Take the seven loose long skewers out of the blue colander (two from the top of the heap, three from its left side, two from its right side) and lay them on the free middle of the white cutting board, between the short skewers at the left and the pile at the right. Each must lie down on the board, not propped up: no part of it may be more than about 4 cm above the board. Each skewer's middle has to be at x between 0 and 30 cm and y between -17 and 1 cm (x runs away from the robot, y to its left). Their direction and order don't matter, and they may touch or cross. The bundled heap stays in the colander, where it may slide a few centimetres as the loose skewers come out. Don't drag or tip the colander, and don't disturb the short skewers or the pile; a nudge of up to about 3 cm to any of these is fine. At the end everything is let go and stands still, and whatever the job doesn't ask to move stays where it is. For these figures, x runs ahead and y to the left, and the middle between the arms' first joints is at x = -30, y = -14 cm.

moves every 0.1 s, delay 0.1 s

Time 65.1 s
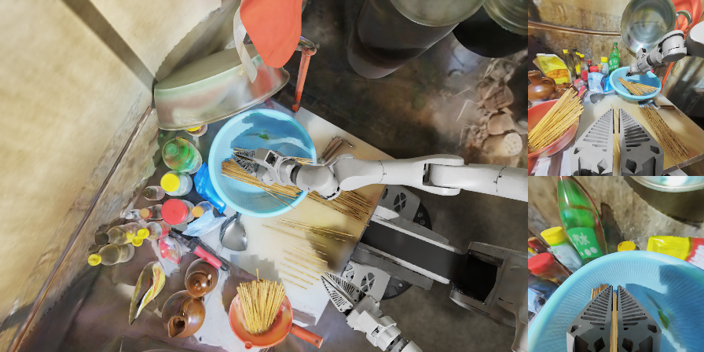C586 R474815286429566525545514588010e617766259 L541794198435547560564492576011e647738079

R500504499
R500508498
R499506498
R500504499
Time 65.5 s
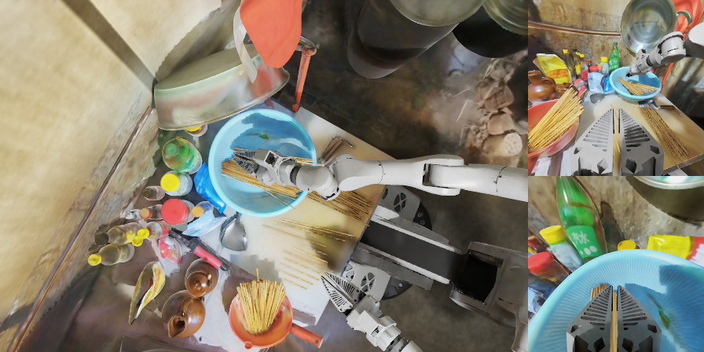C586 R474816286429566526545514588010e617766259 L541794198435547560564492576011e647738079

R500501499500500500490
R500501499500500500490
hold
hold
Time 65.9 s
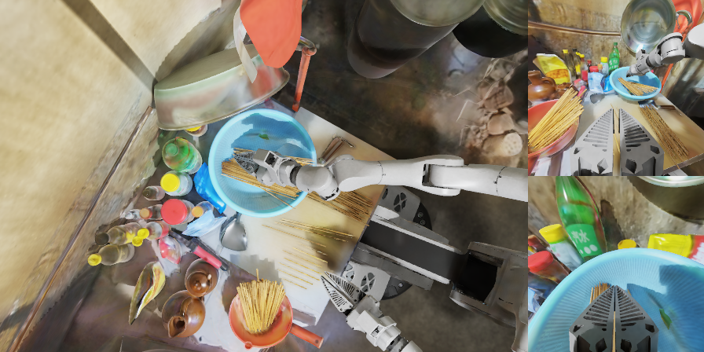C586 R474817286429566525545514588000e617766259 L541794198435547560564492576011e647738079

hold
R499492496
R498484493
R497477490
R496475490
R497484494
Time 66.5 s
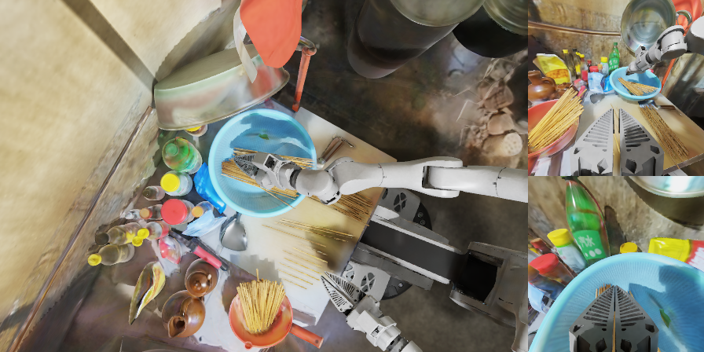C586 R474811283429566526545513588000e616765257 L541794198435547560564492576011e647738079

R498493498e499499494
R499497500e500500495
R500499498
hold
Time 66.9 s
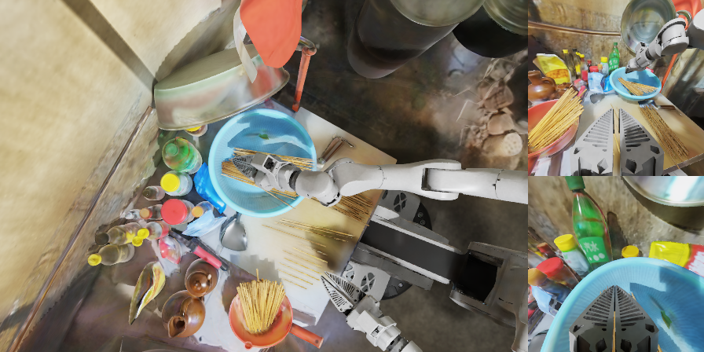C586 R473808282429566526545514588000e615764256 L541794198435547560564492576011e647738079

hold
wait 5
R506505510495496500514
R512510521490492499511
R520514531489491497509
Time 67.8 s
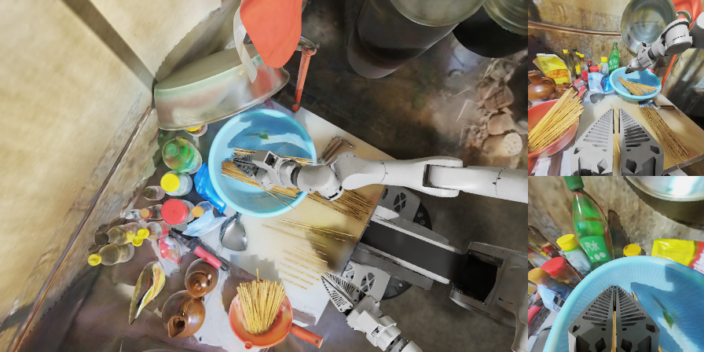C586 R474809284428567518541520589006e615764260 L541794198435547560564492576011e647738079

R522515529488491497500
R516509523492494498500
R513512520494495498500
R510513514493494499500
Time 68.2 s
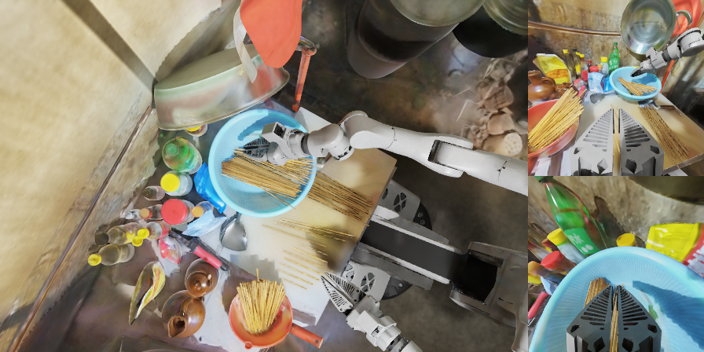C586 R482815292429570499531532589010e618764273 L541794198435547560564492576011e647738079

R510514517494496498500
R506509511497498498500
R499508505
R495508500
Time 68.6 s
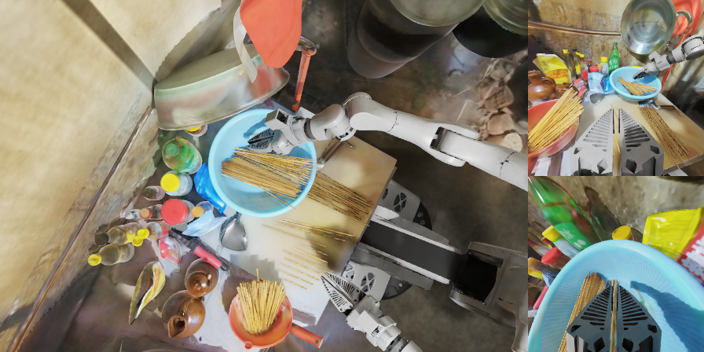C586 R485819297431571490527539588010e619762280 L541794198435547560564492576011e647738079

R494508503
R495506502
R495505501
R495505500
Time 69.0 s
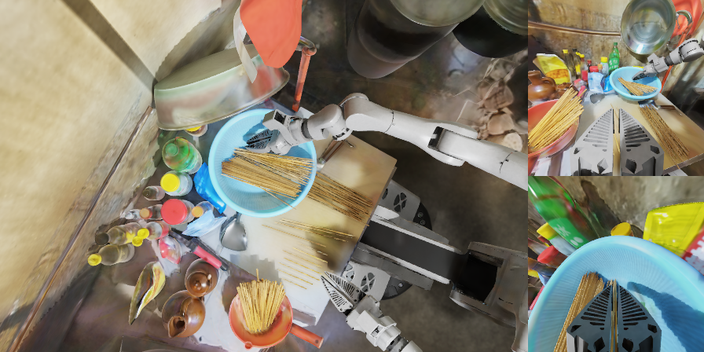C586 R483822297431571490527539588010e618761280 L541794198435547560564492576011e647738079

R495505501
R496505501
R496503500
R497502500
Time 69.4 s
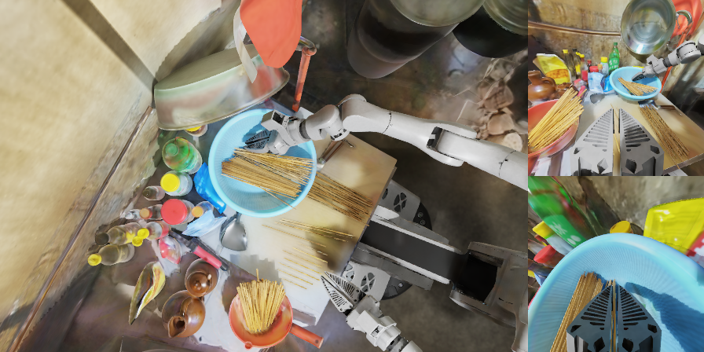C586 R482824297431571490527539588010e617760280 L541794198435547560564492576011e647738079

R498500500
hold
hold
hold
hold
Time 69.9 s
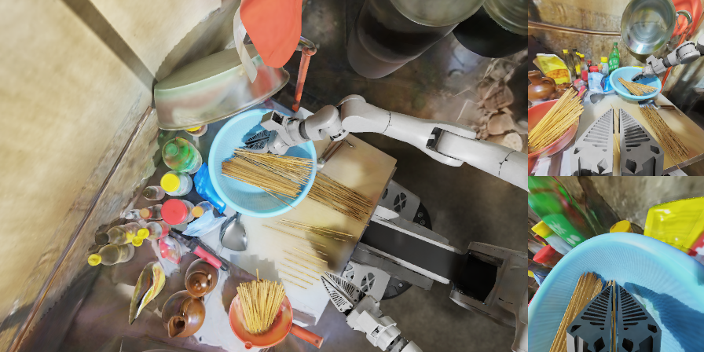C586 R482824297431571490527539588010e617760280 L541794198435547560564492576011e647738079

hold
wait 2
R492507500
R485512499
R489507499
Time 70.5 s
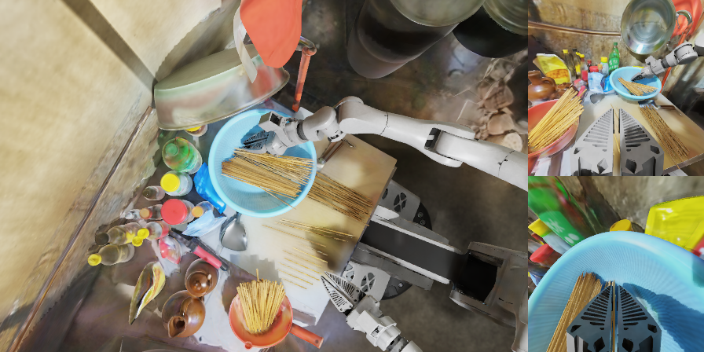C586 R481826297431572491527538589010e616759279 L541794198435547560564492576011e647738079

R493503499
R496506498
R497506497
R499504497
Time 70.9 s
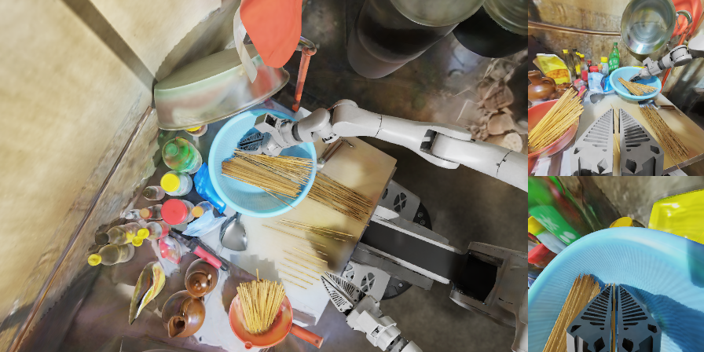C586 R477829297431571491527538588010e612756278 L541794198435547560564492576011e647738079

R501504497
R501504498
R502504498500499500490
R502504498500499500490
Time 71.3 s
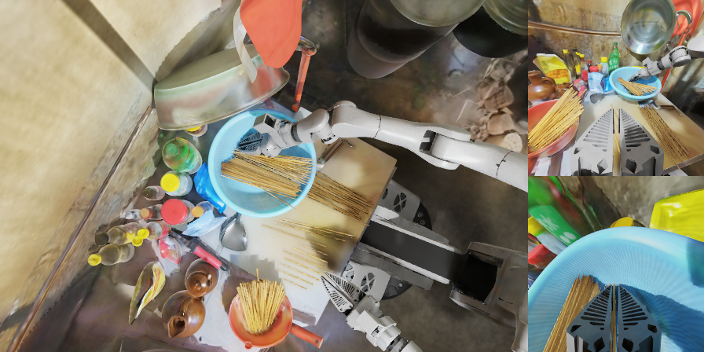C586 R476829296430571491527538588005e612756277 L541794198435547560564492576011e647738079

R502503500
R503503500
R503503500
R502499506500502501500
